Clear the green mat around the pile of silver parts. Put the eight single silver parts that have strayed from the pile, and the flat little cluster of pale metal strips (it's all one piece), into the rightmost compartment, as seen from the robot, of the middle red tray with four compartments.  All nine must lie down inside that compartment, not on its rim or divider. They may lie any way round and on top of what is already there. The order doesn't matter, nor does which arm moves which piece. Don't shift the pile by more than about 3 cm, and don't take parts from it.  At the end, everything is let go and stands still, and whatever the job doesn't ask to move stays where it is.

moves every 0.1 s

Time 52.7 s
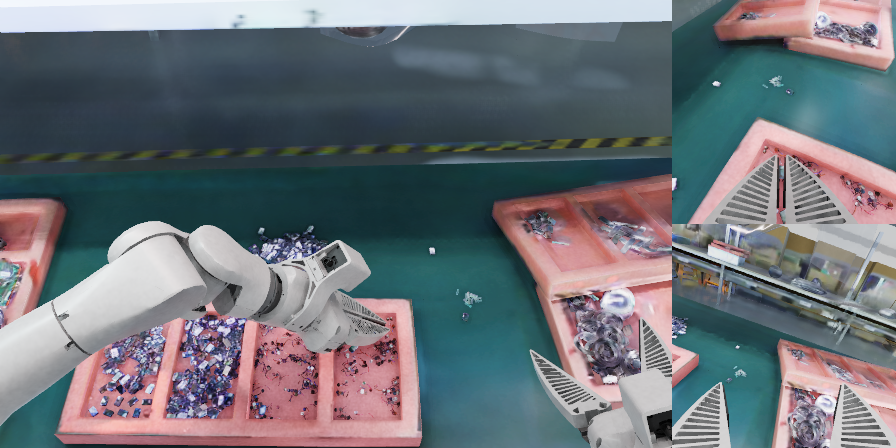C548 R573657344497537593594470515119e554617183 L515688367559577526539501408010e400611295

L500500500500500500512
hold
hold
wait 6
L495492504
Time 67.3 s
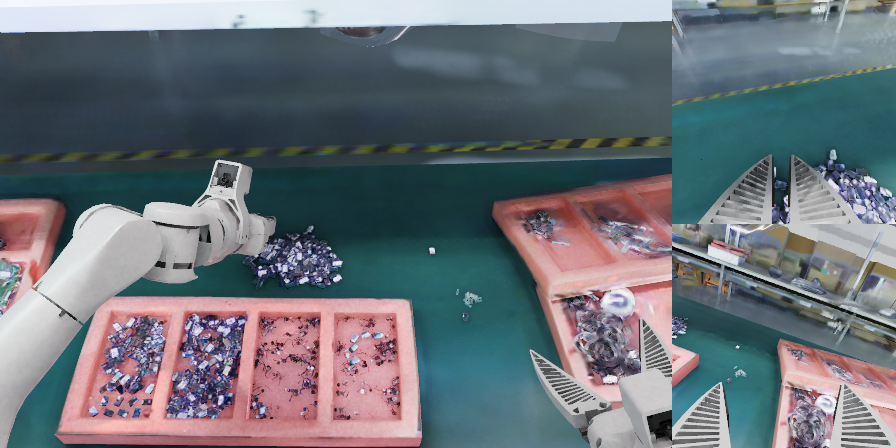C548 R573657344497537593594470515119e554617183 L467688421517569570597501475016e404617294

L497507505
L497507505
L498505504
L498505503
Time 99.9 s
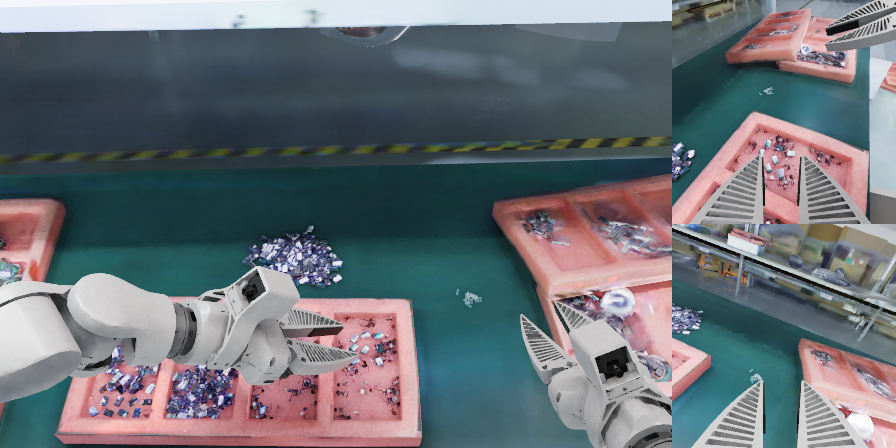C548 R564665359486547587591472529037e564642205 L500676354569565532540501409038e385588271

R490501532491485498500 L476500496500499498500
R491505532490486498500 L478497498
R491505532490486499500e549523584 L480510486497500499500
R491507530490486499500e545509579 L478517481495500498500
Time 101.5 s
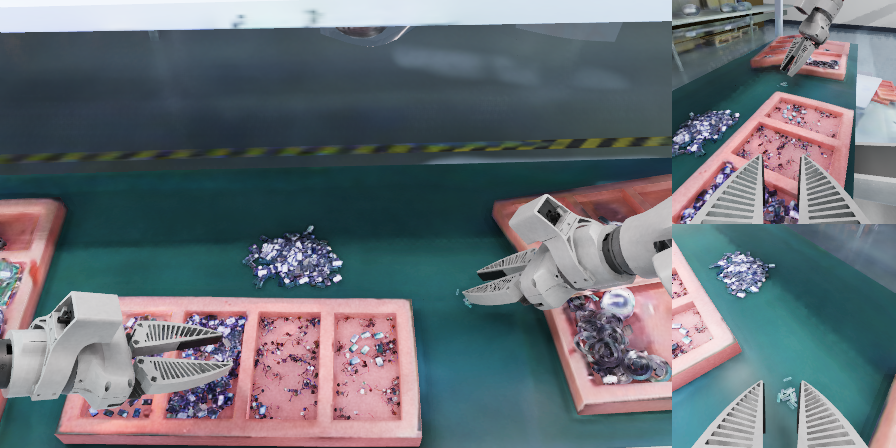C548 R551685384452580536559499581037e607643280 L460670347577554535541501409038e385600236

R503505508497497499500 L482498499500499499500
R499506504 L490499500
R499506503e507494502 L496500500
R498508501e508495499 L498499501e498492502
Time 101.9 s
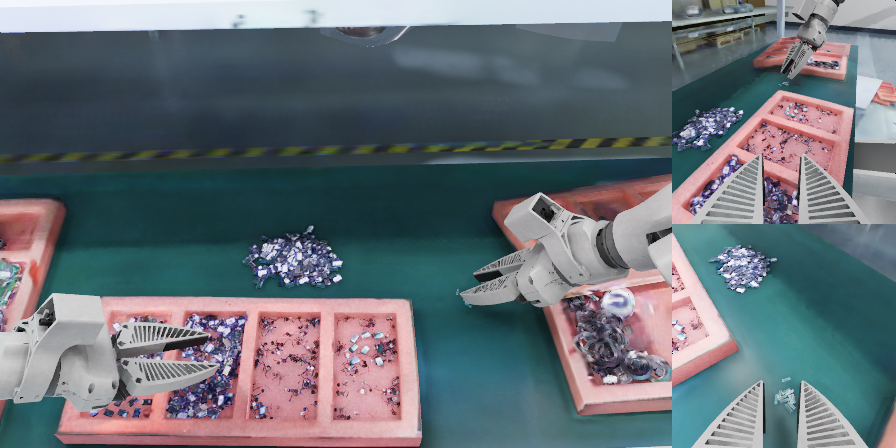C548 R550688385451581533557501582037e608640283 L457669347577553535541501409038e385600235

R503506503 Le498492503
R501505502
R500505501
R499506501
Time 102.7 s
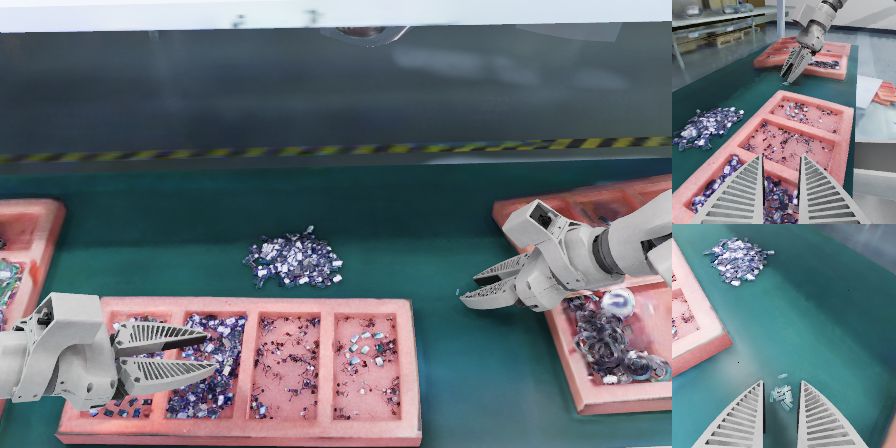C548 R551691386452581533557500582037e610640282 L456669347577553535541501409038e384599236

hold
hold
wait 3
R498502500
R497504500
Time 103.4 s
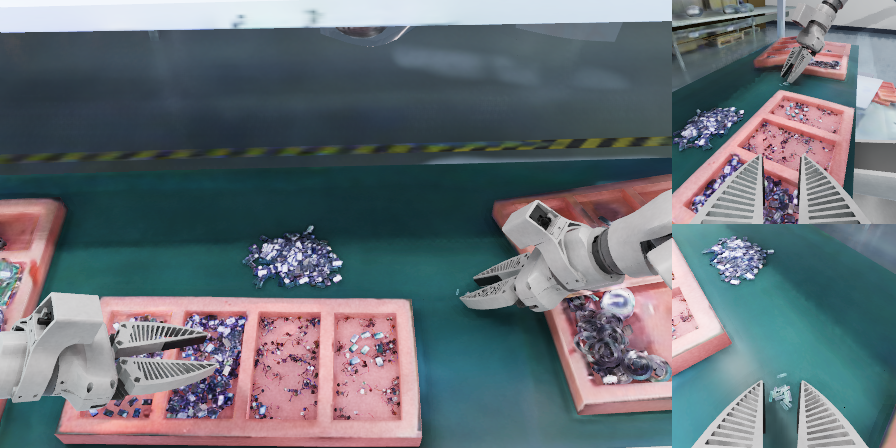C548 R550692386452581533557500582037e610640282 L456669347577553535541501409038e384599236

R497504500
R498504500
R499505500
R500505499
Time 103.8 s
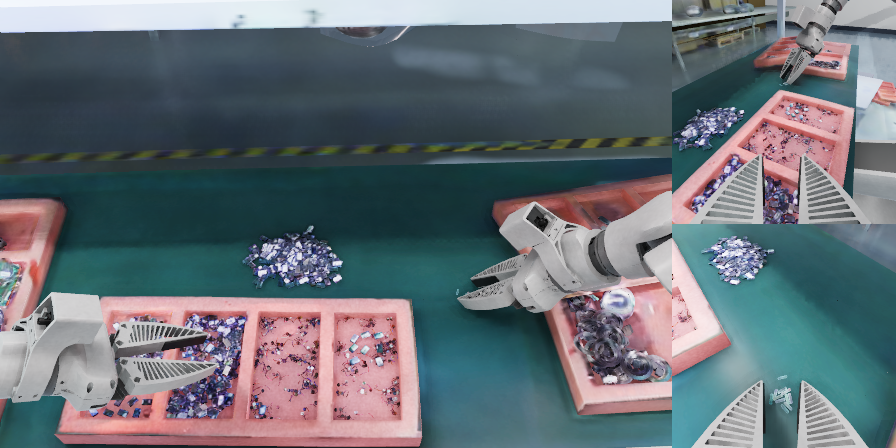C548 R550693386452581533557500582037e609640282 L456669347577553535541501409038e384599236

R500504499
R500504499
R500503499
R500503499
R500503500
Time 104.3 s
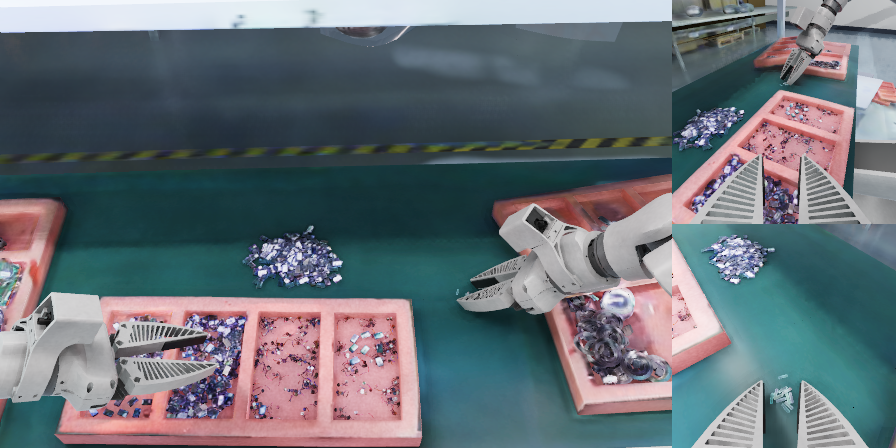C548 R550694386451581533557500582037e609640282 L456669347577553535541501409038e384599236

R500504500
R501503500
R501503499
R501503500
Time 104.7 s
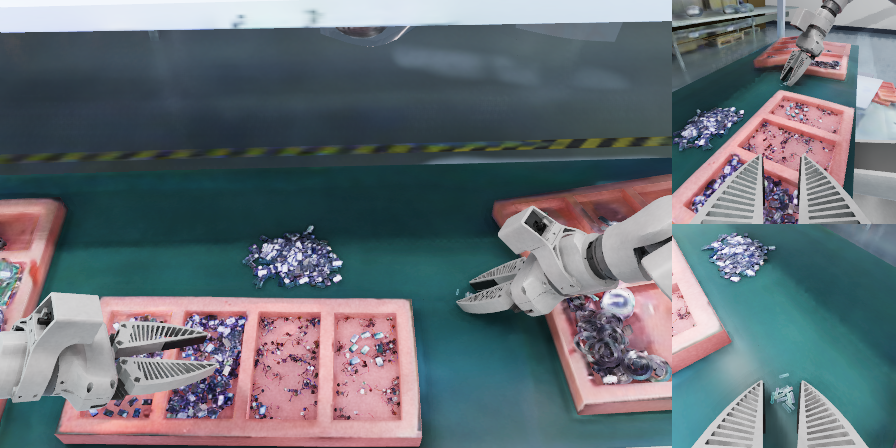C548 R550695386451581533557500582037e609641281 L456669347577553535541501409038e384599236

R501502500
R500500500
R500500500
hold
hold
hold
R500501499
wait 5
R500501500
hold
R500502501
R500502501
R500501500
R500502500500500500463
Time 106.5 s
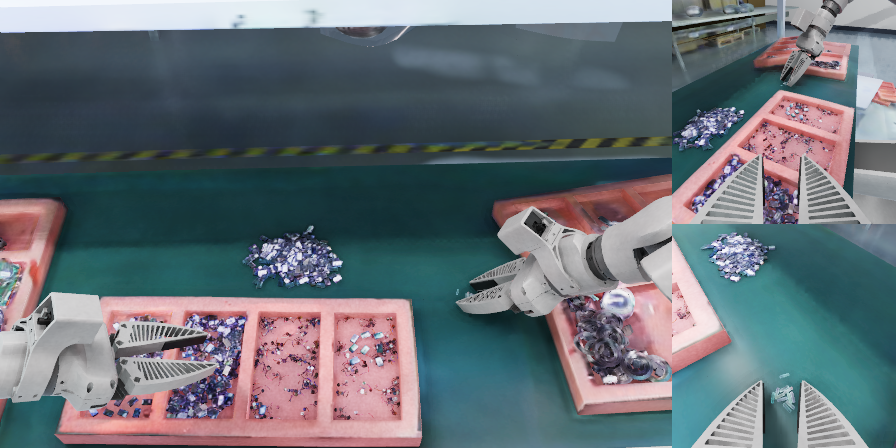C548 R549695386452581533557500582027e609641281 L456669347577553535541501409038e384599236

R500502500500500500463
R501502501500500500483
R501501501500500500484
R501501500500500500484
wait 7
R499491499
R497480497
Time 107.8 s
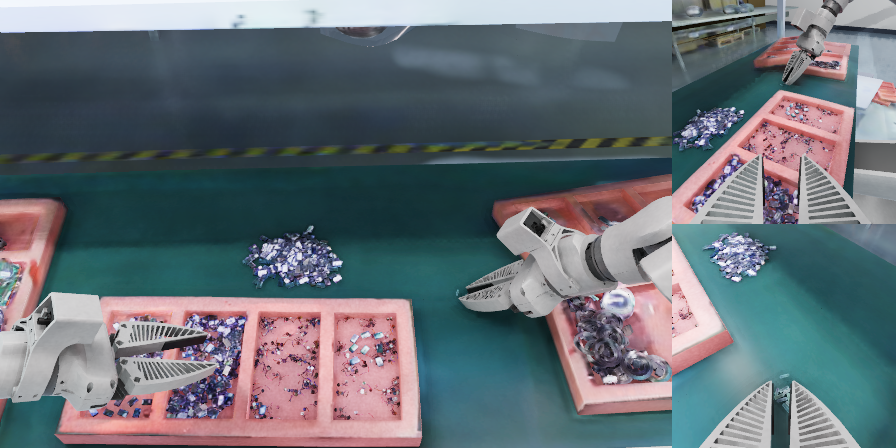C548 R549693385452581533557500582017e610640282 L456669347577553535541501409038e384599236

R485466487500492500490
R473459476500485500490
R472469475501485500490
R475480478501488500490
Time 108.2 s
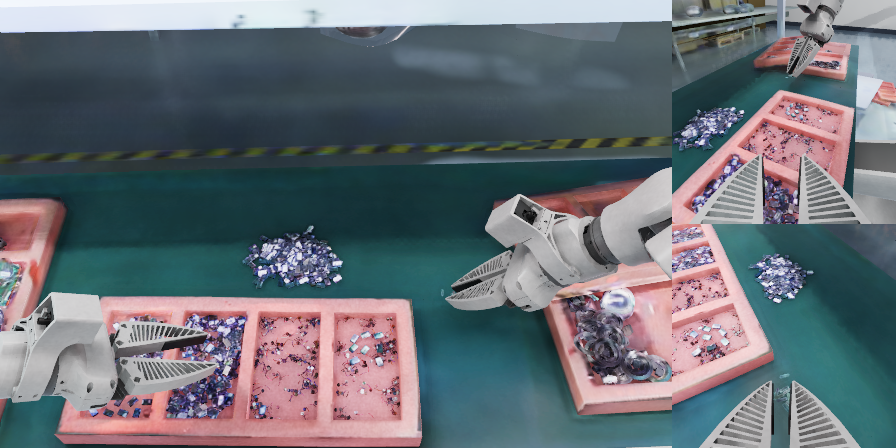C548 R540681376447581525543500590017e613635285 L456669347577553535541501409038e384599236

R474486476500489500490e512486505
R481489484501492501490e512486504
R486491488502492500490
R478494480501490500490
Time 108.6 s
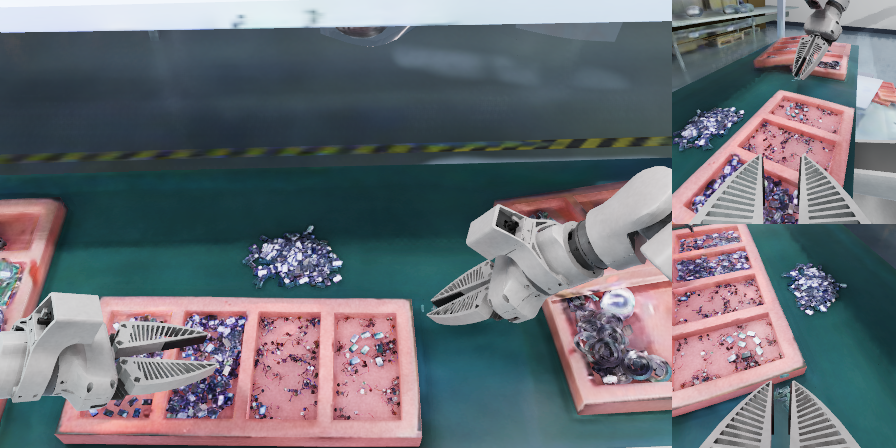C548 R533679369445581519533500594017e616632286 L456669347577553535541501409038e384599236

R472492475500489500490
R480493483500492500490
R481496485500492500490e505491506
R476500479500490500490e505491506
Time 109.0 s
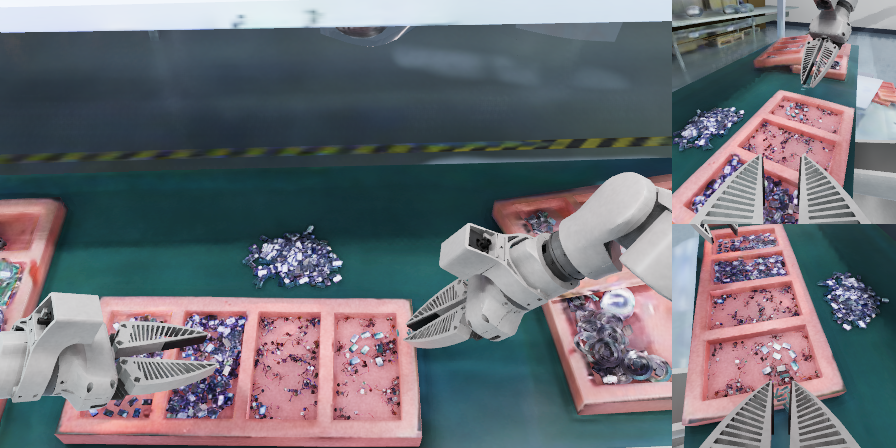C548 R522679358443581510519501598017e616630288 L456669347577553535541501409038e384599236

R475497479502489501490
R482497486502492501490
R482503485500492500490
R480506483500491500490
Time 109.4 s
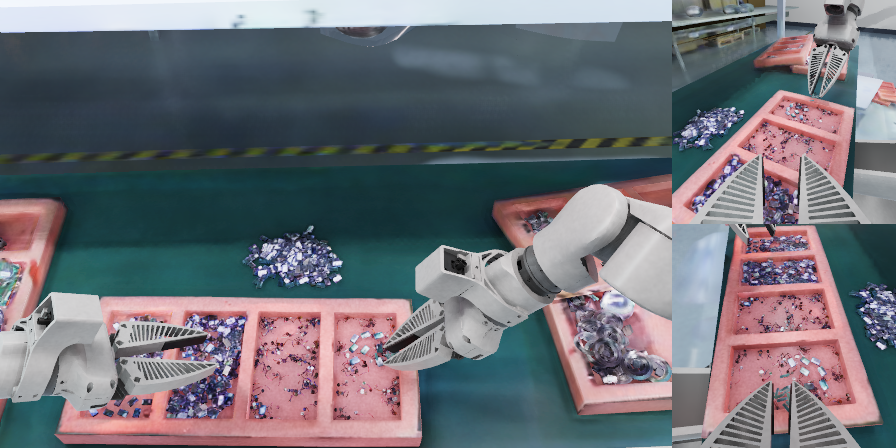C548 R515681350442581503507501600017e616630290 L456669347577553535541501409038e384599236

R480504486501492501490e499497505
R484504488501493501490e501496505
R489502492501494500490
R494500497501497500490
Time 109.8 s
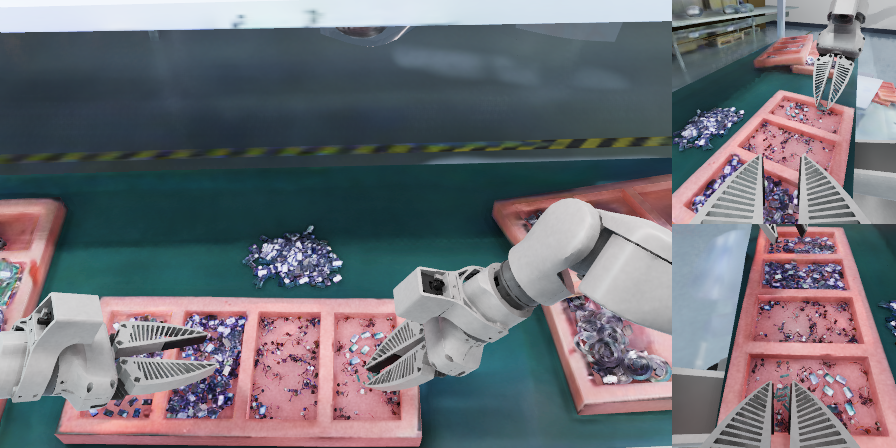C548 R510683345442581498498501600017e615629291 L456669347577553535541501409038e384599236

R496501499
R496505498
R496507497
R496506497
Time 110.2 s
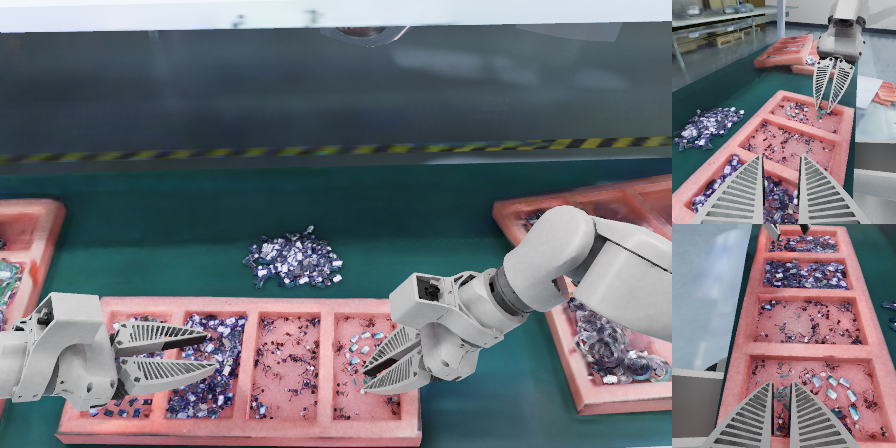C548 R508685344442581499498500600017e615630291 L456669347577553535541501409038e384599236

R496505498
R497504498
R497504498e502498500
R497505498
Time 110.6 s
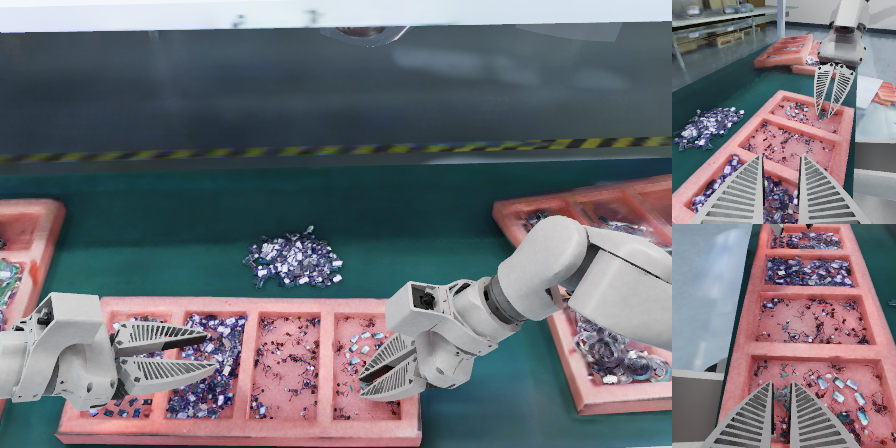C548 R507687343442581499498500600017e615631290 L456669347577553535541501409038e384599236

hold
R500500500500499501522
R500500500500499501522
R500500500500500500518
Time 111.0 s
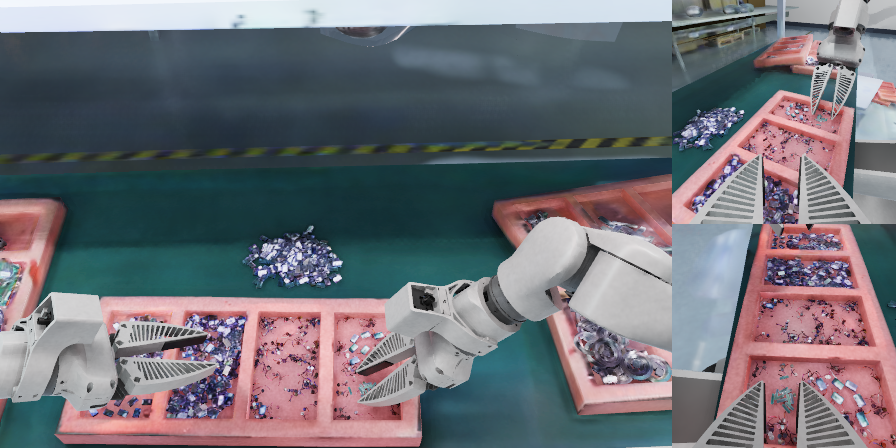C548 R507687344441581499497499600036e615631290 L456669347577553535541501409038e384599236

hold
hold
hold
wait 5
R503489499
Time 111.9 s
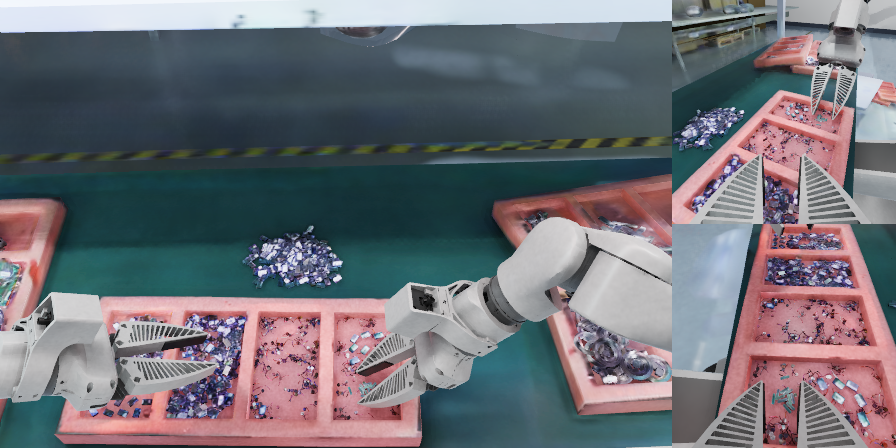C548 R507687343441581498497500600036e616630289 L456669347577553535541501409038e384599236

R505479498
R520474496500503502500
R532473491500507505500
R537487486499507505500
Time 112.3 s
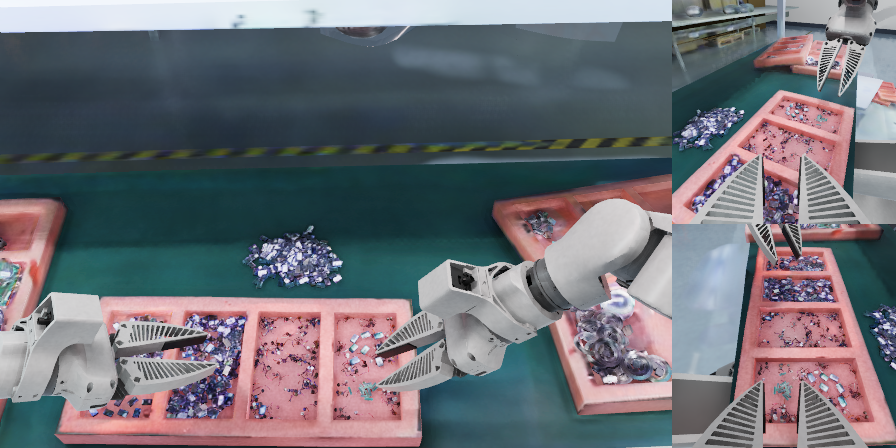C548 R515674343436577503504499600036e623625283 L456669347577553535541501409038e384599236

R536499481498506504500
R531502483499505503500
R527506482498504502500e513492458
R523506483498503502500e503504463
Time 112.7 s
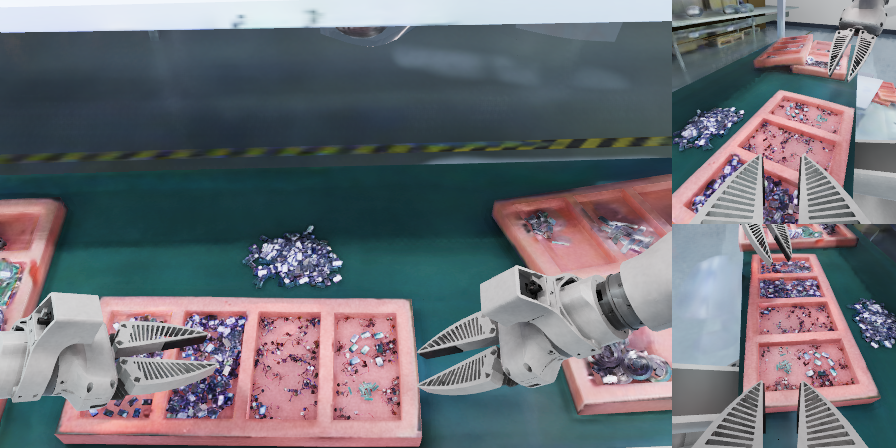C548 R527670341433574510511497599036e632618267 L456669347577553535541501409038e384599236

R519509482497503503500
R520507484497504503500
R523505485498504503500
R514506487498502502500e494512473
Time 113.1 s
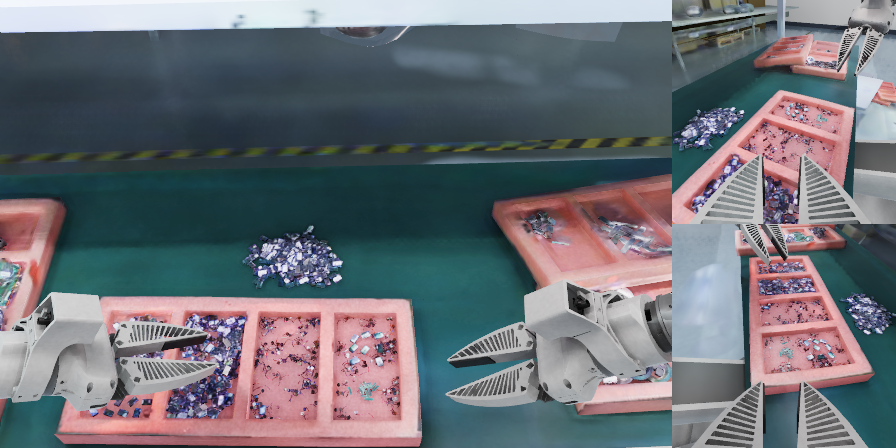C548 R535670337431571512516499599036e632621254 L456669347577553535541501409038e384599236

R512506488498502502500e493511477
R515499493500503502500
R514500492500503502500
R511501492499502502500
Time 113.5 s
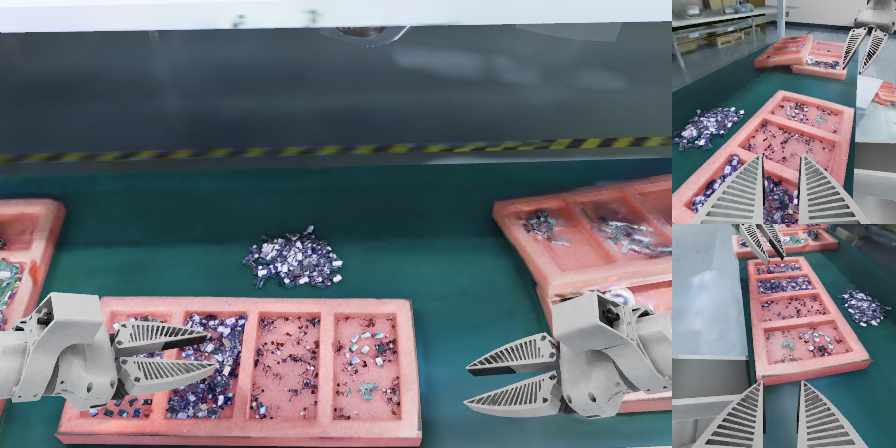C548 R540670335429569515520500598036e630624246 L456669347577553535541501409038e384599236

R509500494500501502500
R509500497500502501500e502494488
R508501497e504491490
R507502496
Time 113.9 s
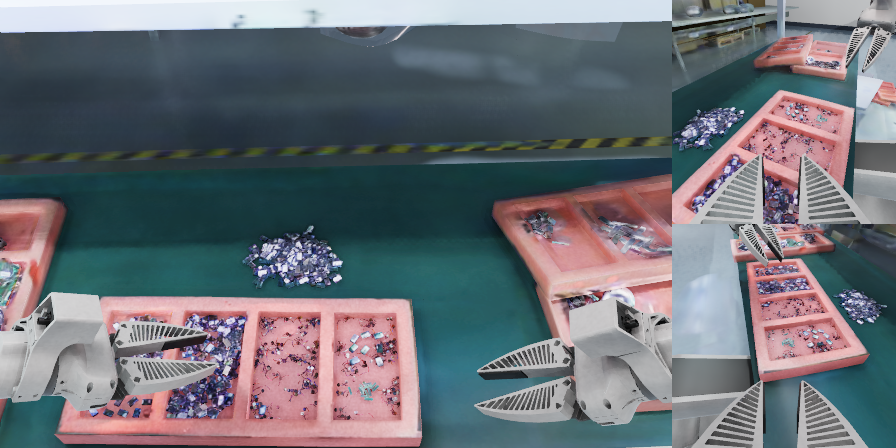C548 R543669334428568516522500598036e631623242 L456669347577553535541501409038e384599236

R506501497500501501500
R506500497
R507500498e502494492
R506501499e504491495
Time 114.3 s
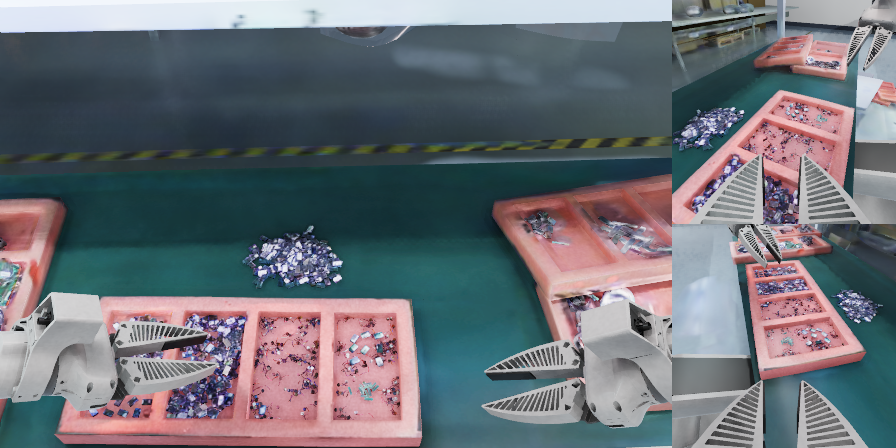C548 R545669333428567517523500597036e631622239 L456669347577553535541501409038e384599236

R502502498
hold
hold
hold
hold
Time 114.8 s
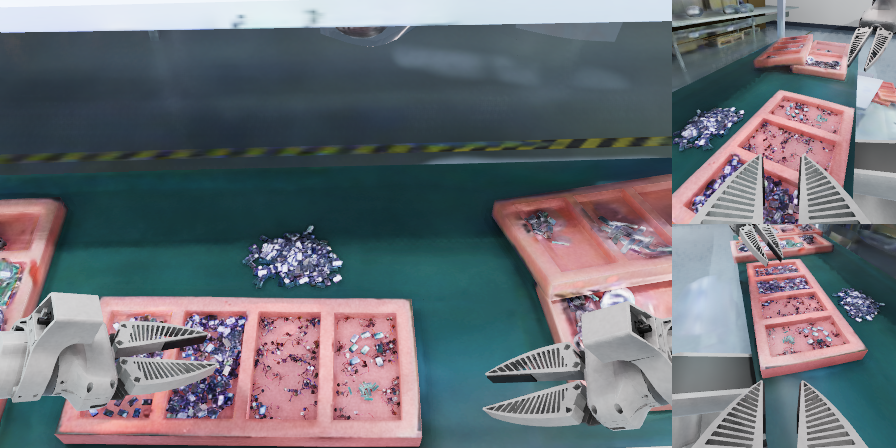C548 R545669333428567517523501597036e631621239 L456669347577553535541501409038e384599236

hold
hold
hold
hold
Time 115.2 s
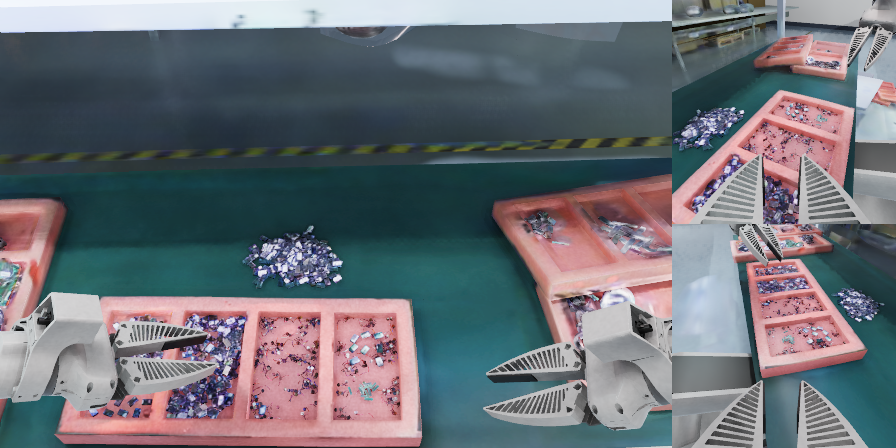C548 R545669333428567517523500597036e631621239 L456669347577553535541501409038e384599236

hold
hold
hold
hold
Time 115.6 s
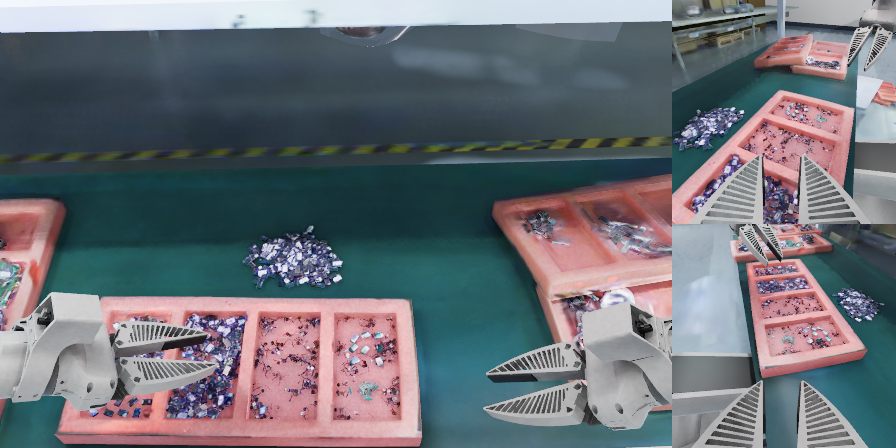C548 R545669333428567517523500597036e631621239 L456669347577553535541501409038e384599236

hold
hold
hold
hold
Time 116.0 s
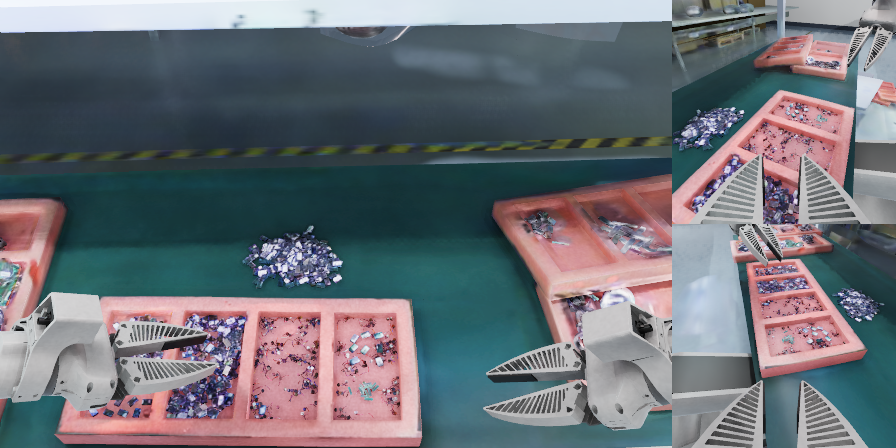C548 R545669333428567517523500597036e631621239 L456669347577553535541501409038e384599236

done
